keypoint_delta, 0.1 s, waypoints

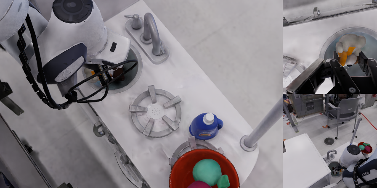R -103 931 415, 5 100 8, -45 -5 89, 39. Camera 983, 0 94 35, 100 0 0

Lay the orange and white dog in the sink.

R501545523492496540522501467
